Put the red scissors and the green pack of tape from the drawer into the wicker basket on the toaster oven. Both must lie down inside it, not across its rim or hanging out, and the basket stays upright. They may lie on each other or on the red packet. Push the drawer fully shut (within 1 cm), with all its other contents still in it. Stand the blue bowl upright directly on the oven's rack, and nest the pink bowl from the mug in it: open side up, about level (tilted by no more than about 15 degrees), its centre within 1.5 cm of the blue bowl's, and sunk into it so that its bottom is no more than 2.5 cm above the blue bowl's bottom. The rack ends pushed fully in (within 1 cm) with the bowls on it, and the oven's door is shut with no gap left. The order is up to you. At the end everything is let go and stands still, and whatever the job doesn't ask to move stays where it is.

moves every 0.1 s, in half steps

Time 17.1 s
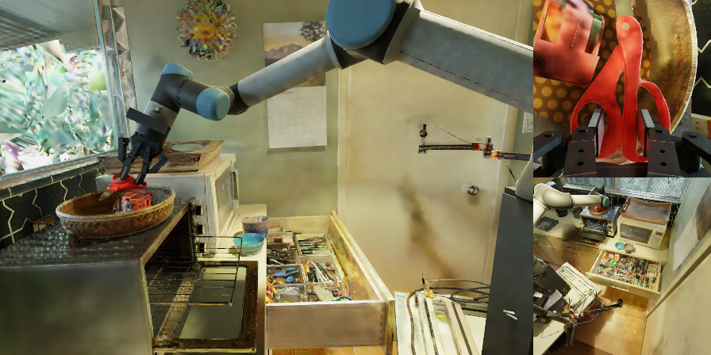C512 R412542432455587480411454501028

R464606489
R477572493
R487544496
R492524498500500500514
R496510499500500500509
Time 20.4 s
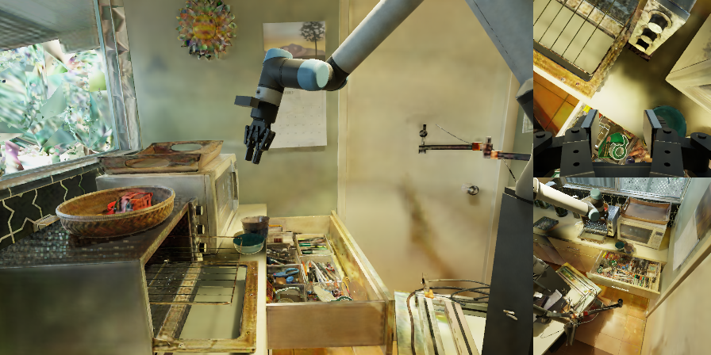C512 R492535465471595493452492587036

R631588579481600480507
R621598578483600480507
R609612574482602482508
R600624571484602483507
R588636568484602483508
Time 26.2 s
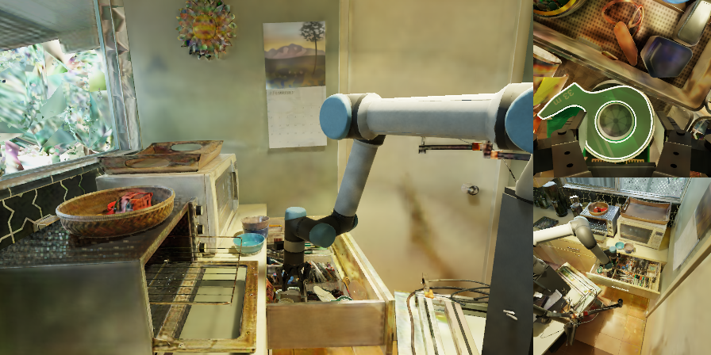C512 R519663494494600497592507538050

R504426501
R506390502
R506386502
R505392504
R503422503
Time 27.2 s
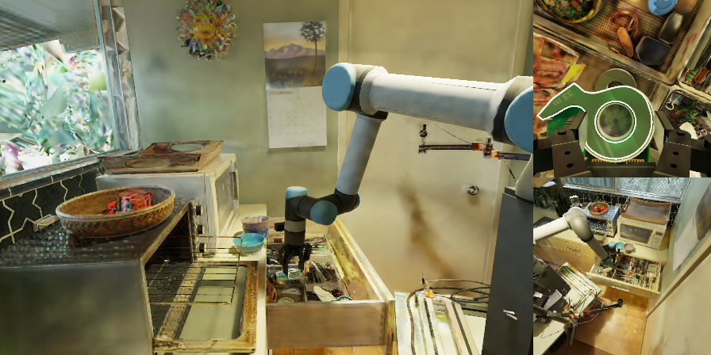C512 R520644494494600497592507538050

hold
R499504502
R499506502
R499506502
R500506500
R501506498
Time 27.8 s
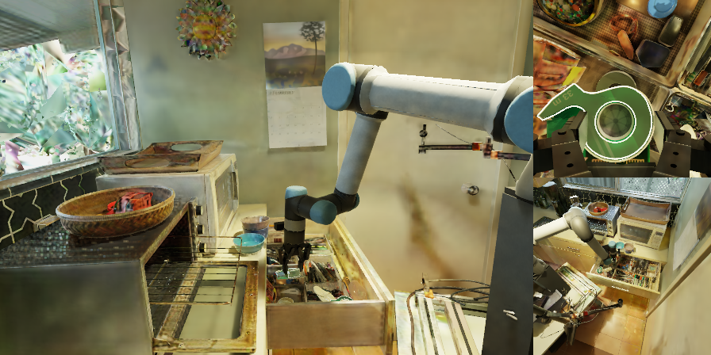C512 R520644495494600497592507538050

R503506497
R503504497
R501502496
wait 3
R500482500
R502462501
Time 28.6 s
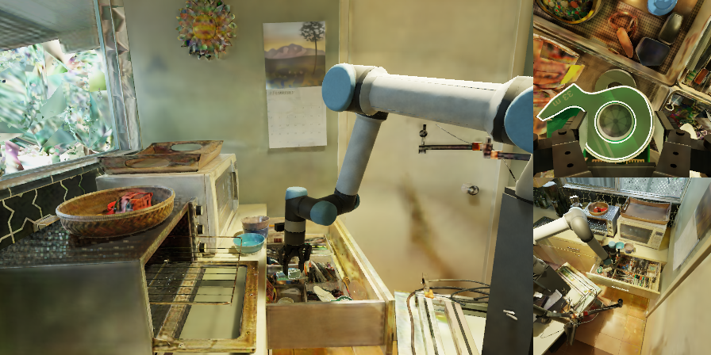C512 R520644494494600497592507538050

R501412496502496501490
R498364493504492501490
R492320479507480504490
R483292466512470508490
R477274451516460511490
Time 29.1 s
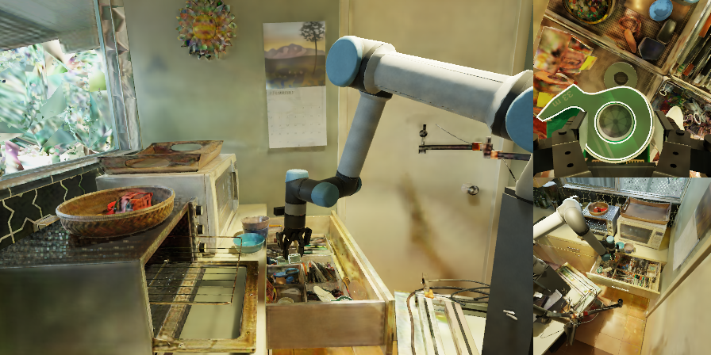C512 R520628493494600498590507543050

R471266441517452511490
R467262436519448512490
R464262433519446512490
R460262430519444514490
R457264427519444514490
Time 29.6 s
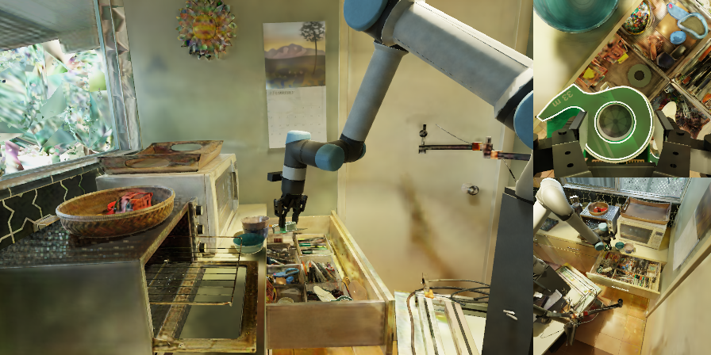C512 R516594484487599505576507564050

R446268421519444514490
R435272418518444516490
R415282412518446516490
R400292408518446516490
R377308401516450515490
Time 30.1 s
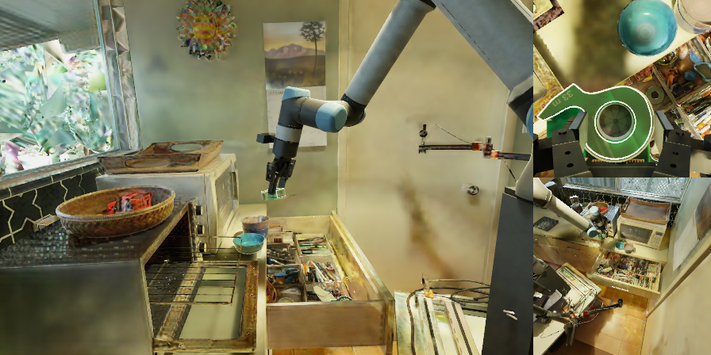C512 R505558471477597509552504585050

R359322398516452517490
R340342394514456517490
R323358393512458516490
R308380393510462515490
R298396392508464515490
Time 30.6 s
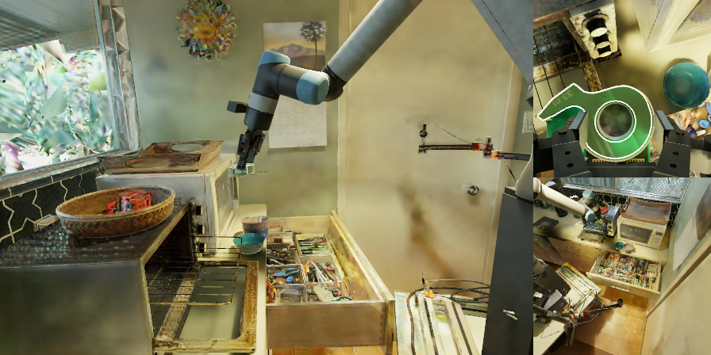C512 R481536457467594509531501595050

R290416394506468514490
R286432393504472514490
R281446393504474514490
R279454395504476514490
R277460394502476513490
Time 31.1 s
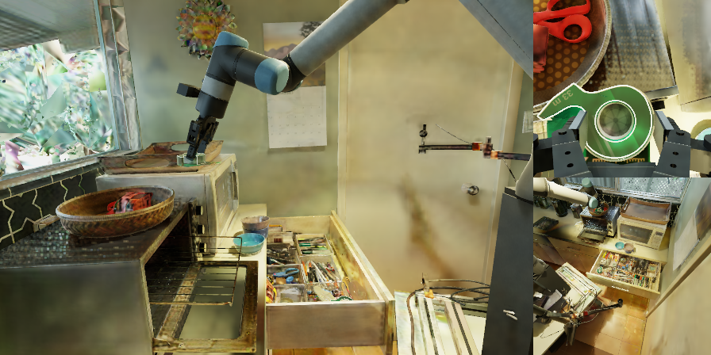C512 R449526442459591507517500599050

R277464394502478513490
R285466396502478513490
R290468400502480513490
R327474415501482511490
R362480432502486509490
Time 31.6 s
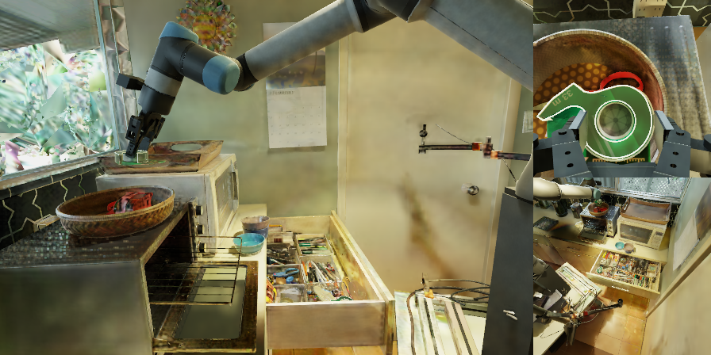C512 R418522428453588503507500600050

R410486452501490504490
R447492468499494502490
R473494479
R485496487
R492498491
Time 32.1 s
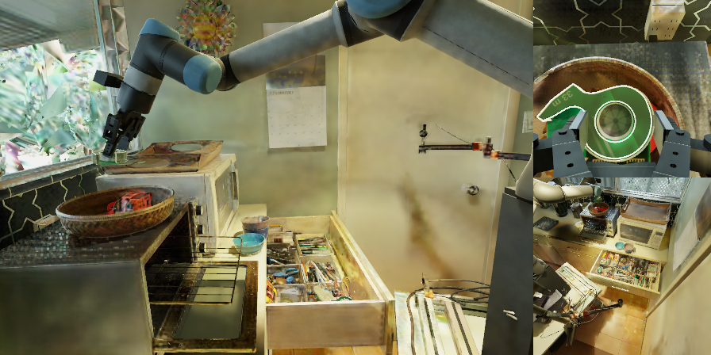C512 R409521424452588502504500600050

R496498493
R498498493
R499498496
hold
hold
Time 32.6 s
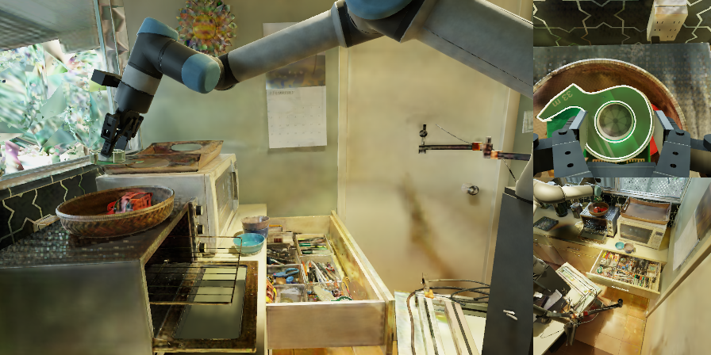C512 R409520423452588502503500600050

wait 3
R492512498502496501490
R482522497502494501490
R457552489502484501490
R434580483504476501490
R427604478504474501490
R429620479504474499490
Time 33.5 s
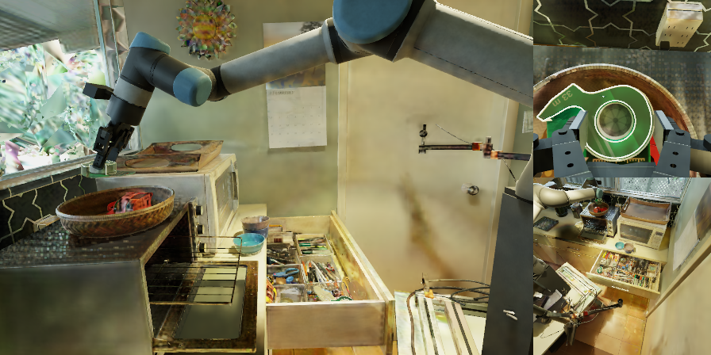C512 R402529421451587499495499600050

R447620482502480499490
R462614489502486499490
R477598493500490500490
R487584496
R492558498
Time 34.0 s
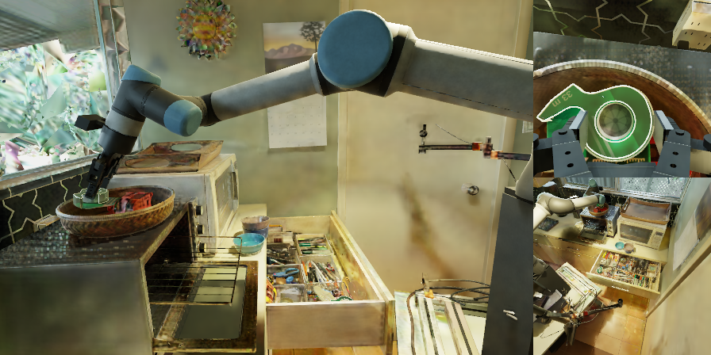C512 R397545420452588496488498599050

R496536499
R498520499502500501514
R498510501502500501512
R498506501502500501512
R500504500500500500512
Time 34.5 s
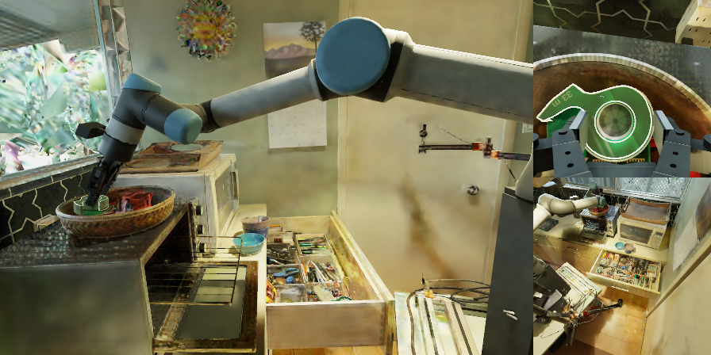C512 R396548419452588496487498599050

R500502500500500500512
hold
hold
hold
R506484500
R514468502
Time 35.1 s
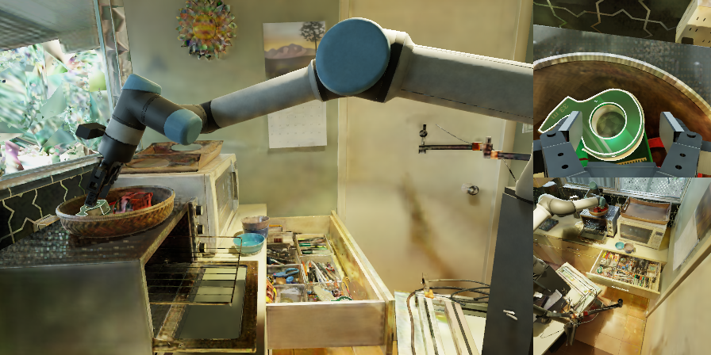C512 R396548419452588496487498599061

R542432506
R567396514499502502500
R609376526498504506500
R644366536498508508500
R674374547497510510500
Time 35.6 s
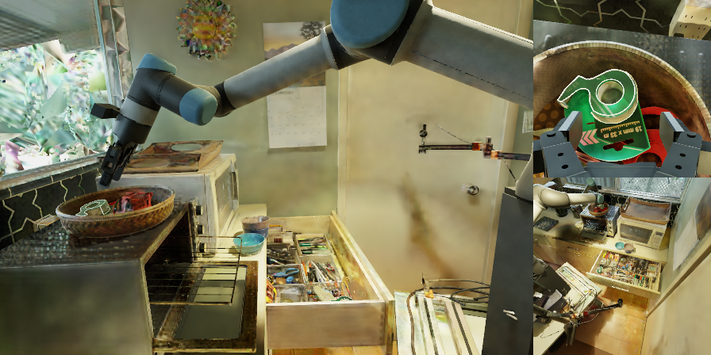C512 R408536421451587496488498599061

R694386557497510510500
R709410568497510510500
R717430577497508510500
R721452584497508510500
R722470589497508510500
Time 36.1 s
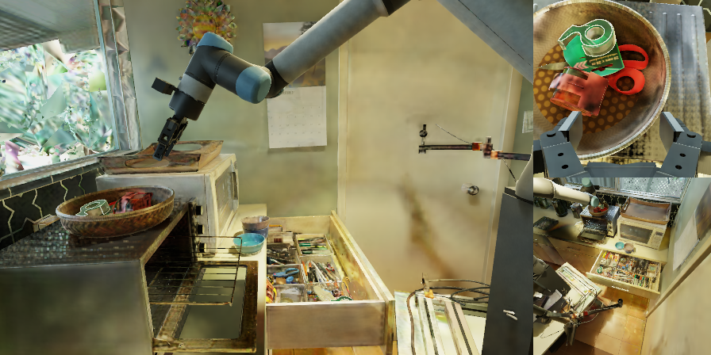C512 R438524431447585497493500600061

R721484593499508510500
R720492596500506508500
R720498596500506508500
R719502598500506508500
R719508598500506508500
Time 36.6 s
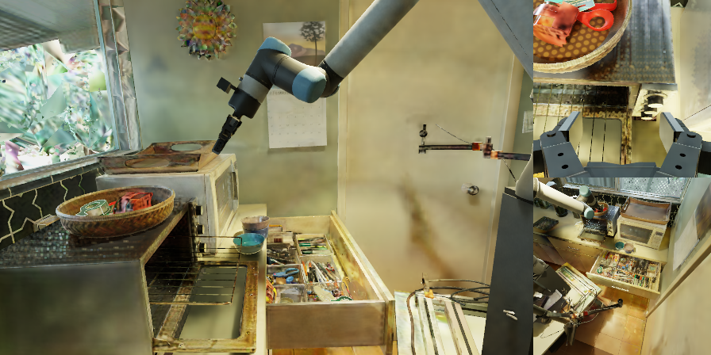C512 R470524446444583498496500600061

R718514600500506508500
R715526599502506509500
R712536601502506509500
R708548599502506509495
R704558600501504511495
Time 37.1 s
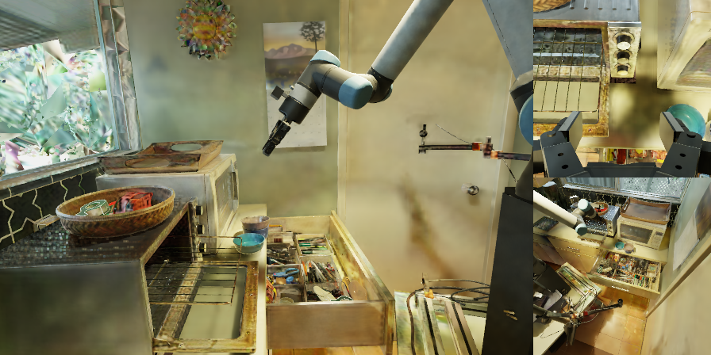C512 R502530461441581499499500600061

R700570601501504511491
R696580600501504511491
R689592600501504511489
R686604599501504511491
R679616599501502511488
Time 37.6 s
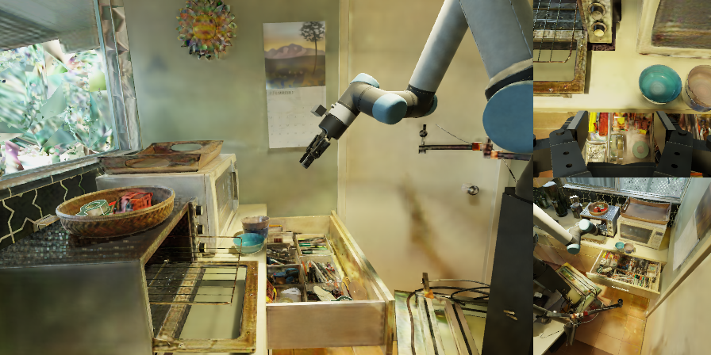C512 R531543476437577501500500600051

R673626597499502510489
R668636596499502510486
R664642595499502510488
R658650593501502511486
R654654592500502513487
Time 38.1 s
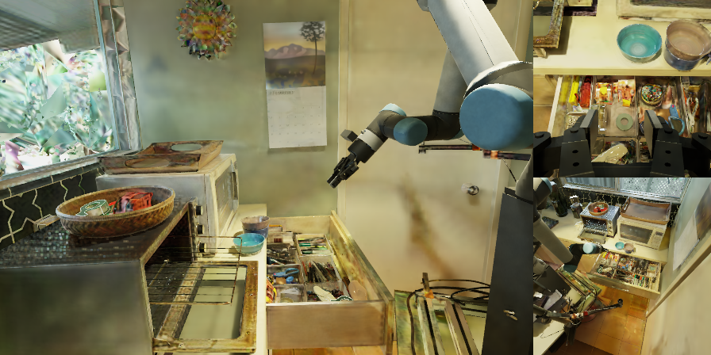C512 R556563491433574501501500600036

R650658592500502513486
R648660592500502513487
R646662591501500511485
R646664591501500511487
R646664591501500511484
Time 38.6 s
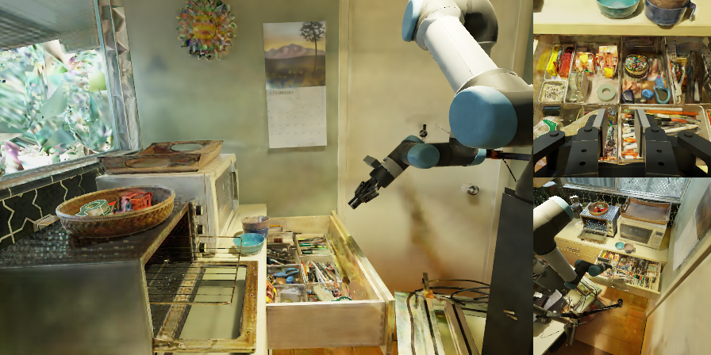C512 R578587505429570501501500600021

R646666591501500511487
R638672589499502510485
R630678589499502510488
R604692579499502510489
R579704571500502508491
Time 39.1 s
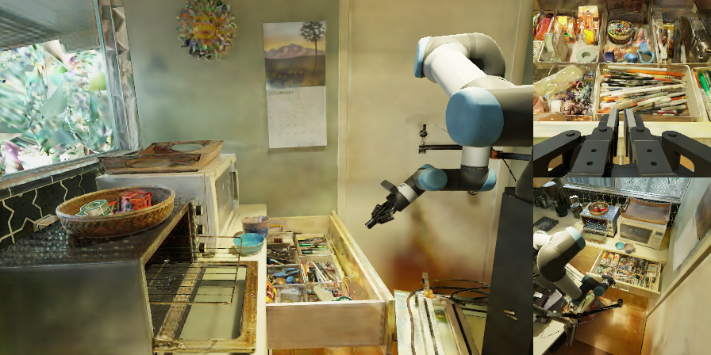C512 R597614518425566501501500600005

R540708556500500506494
R508708542
R490674528
R480640517
R483592509
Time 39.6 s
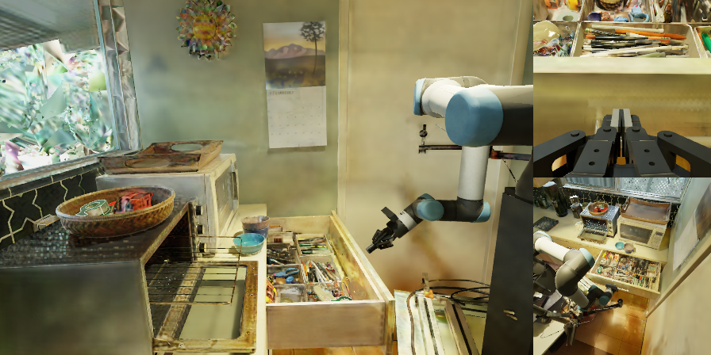C512 R599642524424565501501500600001

R486554504
R493528502
R496512501
R498504501
hold
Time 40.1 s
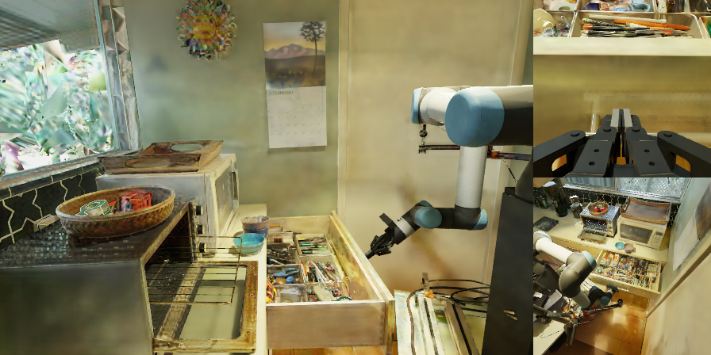C512 R598647524424565501501500600001

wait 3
R494498500
R487500500
R479500500
R475500501
R473500500
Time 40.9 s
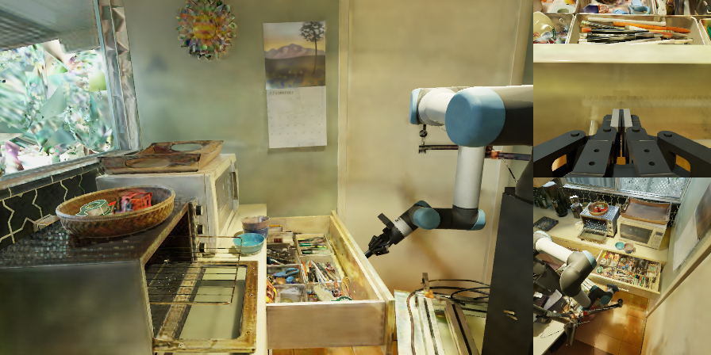C512 R595647524424565501501500600001

R475500501
R468500501
R465500500
R448500501
R431500500
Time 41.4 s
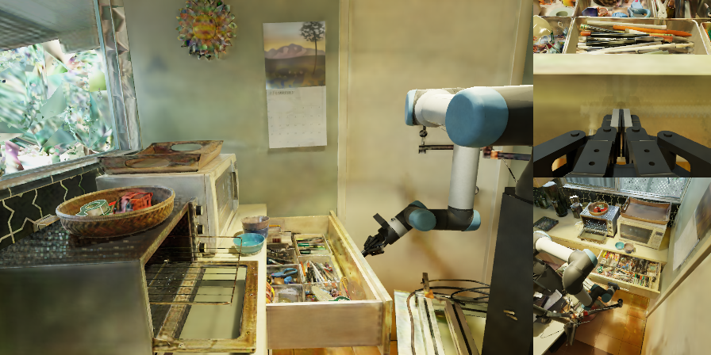C512 R590647525424565501501500600001

R404500501
R381500500
R356500501
R339500500
R325500500
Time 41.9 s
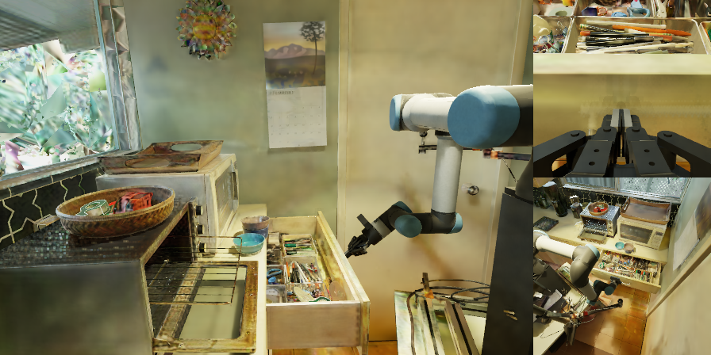C512 R572647525424565501501500600001

R318500500
R315500499
R312500501
R312500501
R312500501
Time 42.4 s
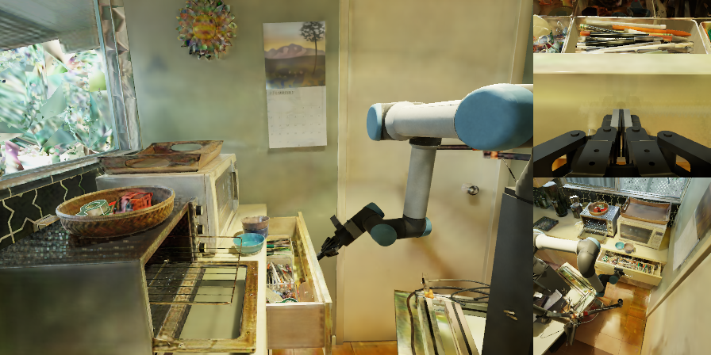C512 R545647525424565501501500600001

R312500501
R312500501
R325500500
R335500499
R360500500
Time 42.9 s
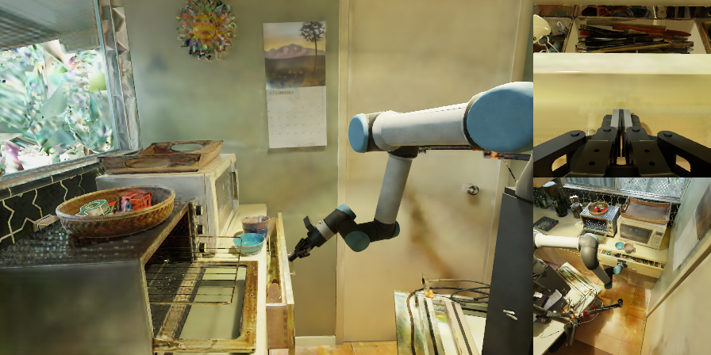C512 R518647526424565501501500600001

R382500498
R408500500
R429500500
R450500500
R465502500
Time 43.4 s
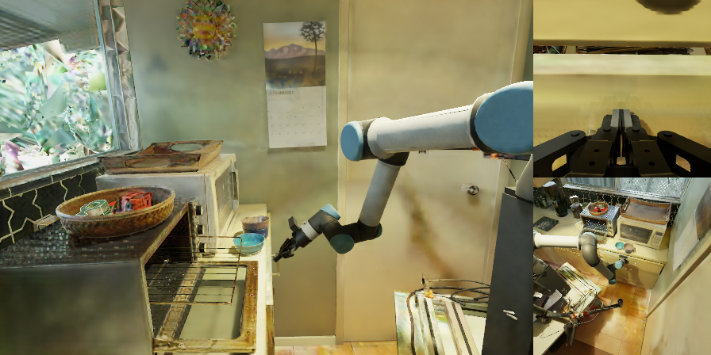C512 R504647526424565501501500600001

R477502499
R487502500
R494502500
hold
hold
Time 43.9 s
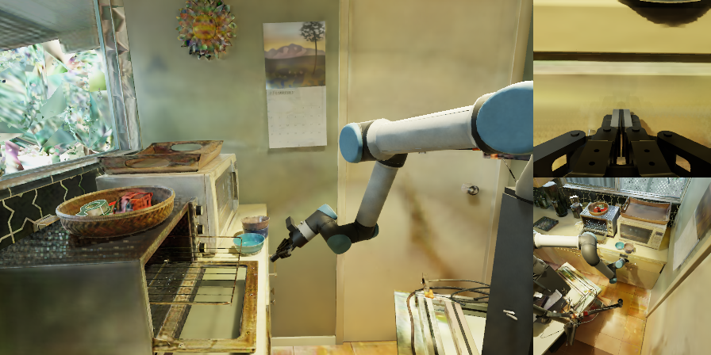C512 R502647526424565501501500600001

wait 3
R514488496
R528478491
R559442478
R584408471501502498499
R575366445501502490514
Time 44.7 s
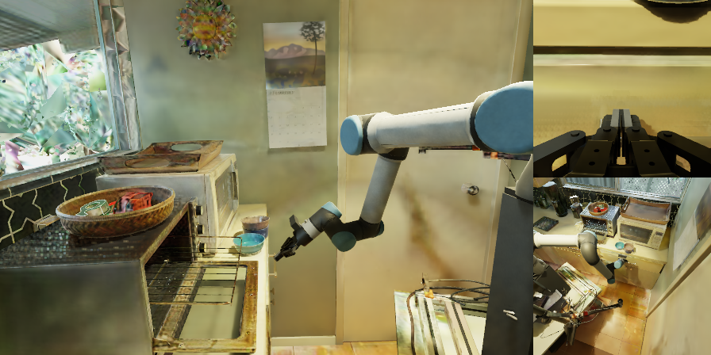C512 R507643522424566500501501600001

R559336421501502482508
R528316400502500471516
R501306384502500465516
R475304372504500459517
R457308364505500456515
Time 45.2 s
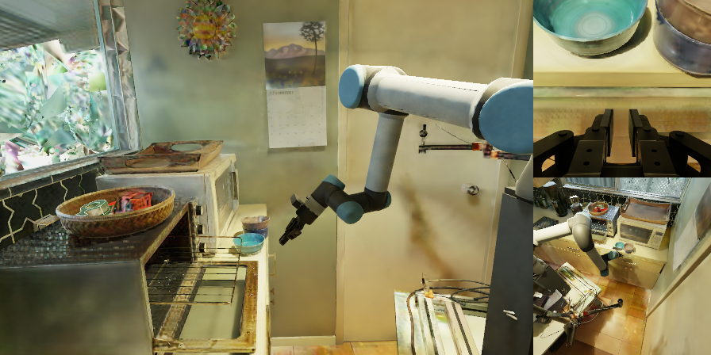C512 R511618508435576501502500600015

R417344365515504448517
R382382369525504443514
R357442393535506444510
R342488415541506447506
R361512442537506459500
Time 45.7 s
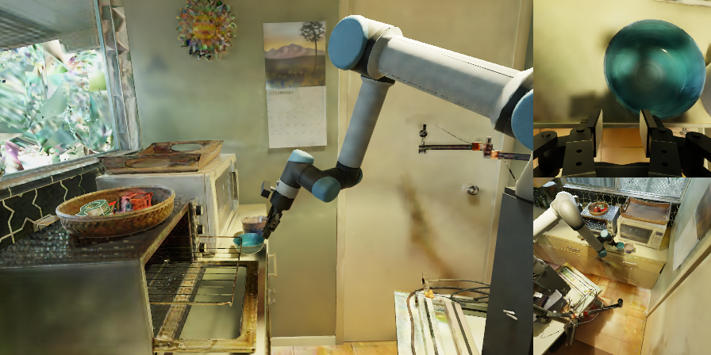C512 R494604490460591512502488599031

R384522463532504470500
R421518477522502482500
R451512488514502489500
R475506493507500496500
R488502497
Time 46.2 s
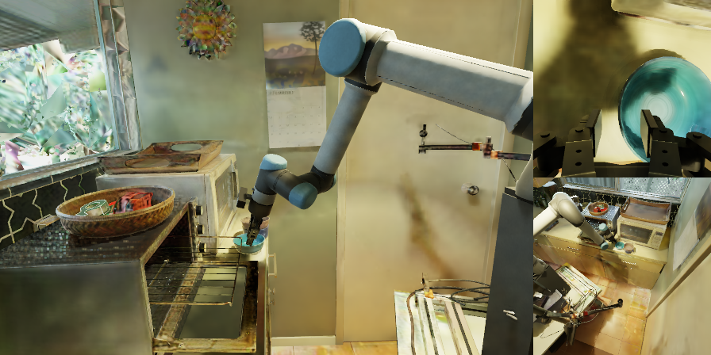C512 R483607486469592523501476597032

R494500498
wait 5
R496512505
R493526508
R492542512
R492554514
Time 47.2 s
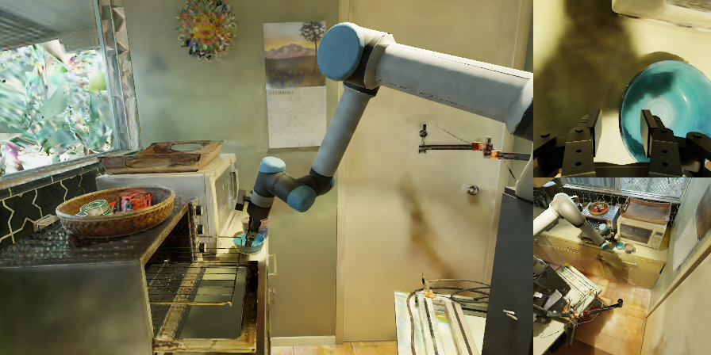C512 R481609487469592524501476597032

R494556515
R497554516
R500540513
R502526509
R502514507500502500468
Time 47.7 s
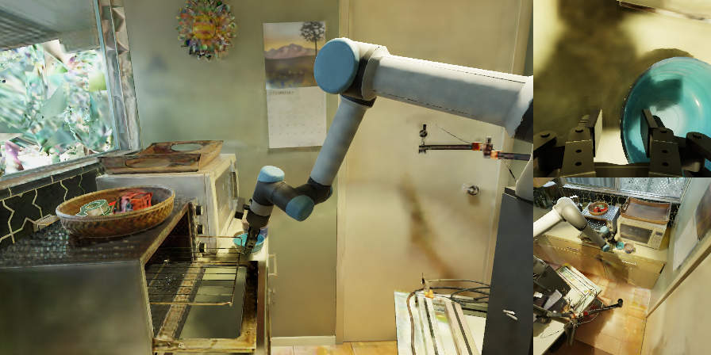C512 R480616488469592523501476597032

R503508505500502500468
R503504505500502500468
R503500503
R501498502501500498478
R502498501501500498493
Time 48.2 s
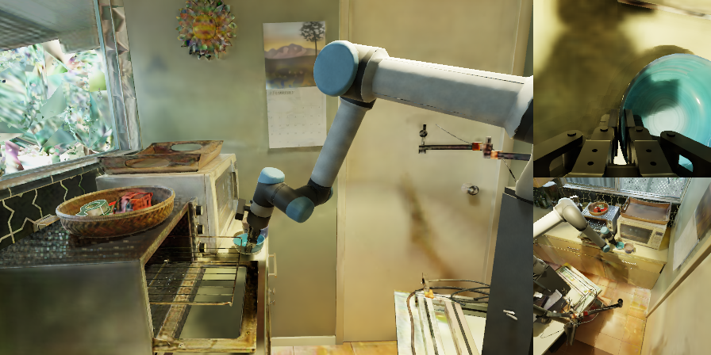C512 R481617489469592524502476597005

hold
hold
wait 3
R498486493
R499474489
R501444477
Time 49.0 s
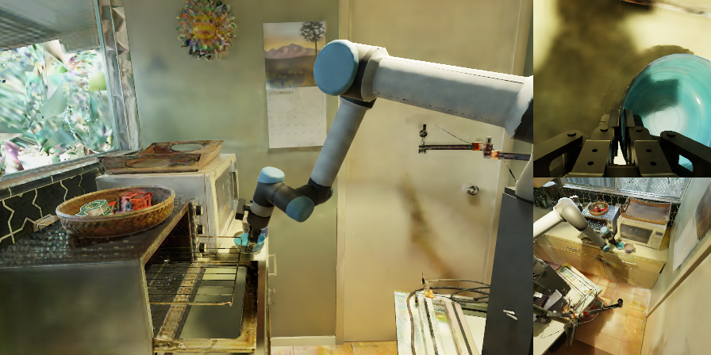C512 R481617489470592524502476597005

R499416468
R498412466
R498416466
R497438474
R497458482
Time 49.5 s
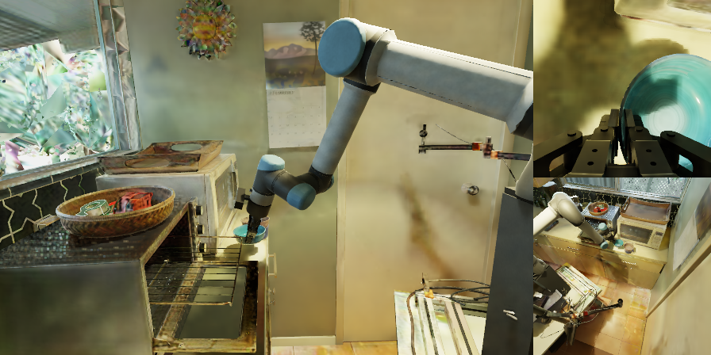C512 R482606485470592524502476597005

R495472488
R494482492
R495488494
R497494495
hold
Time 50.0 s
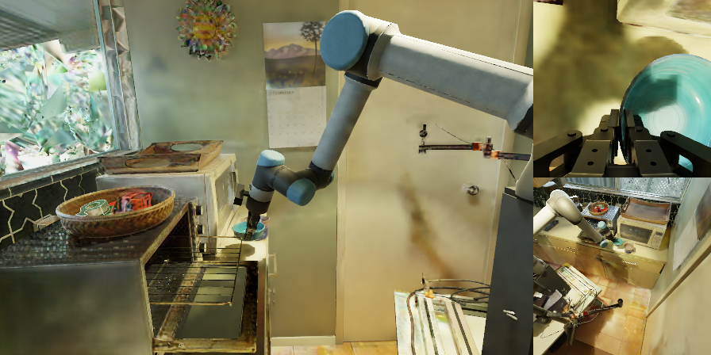C512 R481603484470592524502475597005

hold
R499504502
R499504502
R499504502
R499504502
R499504502
R502506501
R502504501
R502504501
hold
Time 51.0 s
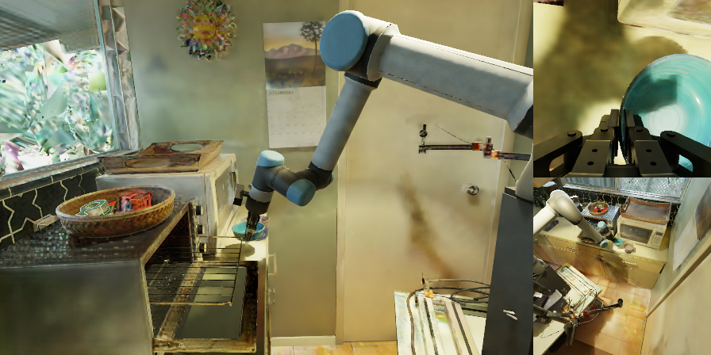C512 R481603483470592524501475597005

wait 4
R502484492
R503468484
R505424462
R504384443
R503348413
